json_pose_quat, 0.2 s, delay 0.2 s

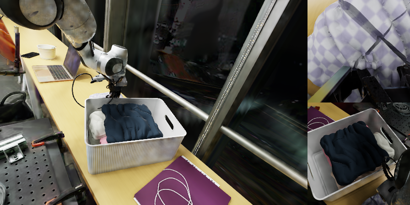R 649 302 32, -1 2 -100, 79 62 1, 39. Camera 292 -411 548, 60 63 -49, 78 -58 21
{"arm": {"position": [0.649, 0.302, 0.032], "rotation": [0.010, -0.438, -0.899, -0.008], "gripper": 0.039}}

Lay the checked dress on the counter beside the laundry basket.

{"arm": {"position": [0.653, 0.299, 0.023], "rotation": [0.000, -0.433, -0.901, 0.002], "gripper": 0.000}}
